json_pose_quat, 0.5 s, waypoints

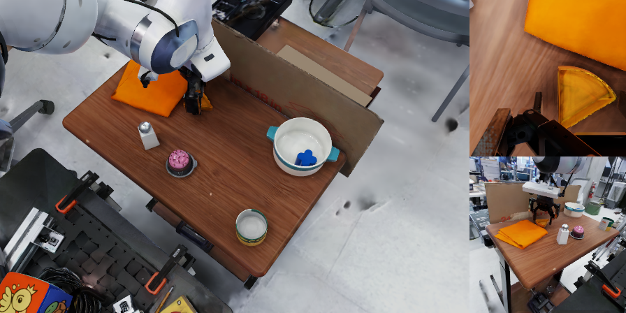R 660 105 15, 0 0 -100, 83 56 -1, 80. Camera 300 -309 792, 34 28 -90, 65 -76 0
{"arm": {"position": [0.660, 0.105, 0.015], "rotation": [0.001, -0.468, -0.884, 0.003], "gripper": 0.080}}

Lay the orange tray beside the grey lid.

{"arm": {"position": [0.664, 0.107, 0.015], "rotation": [0.001, -0.468, -0.884, 0.001], "gripper": 0.040}}
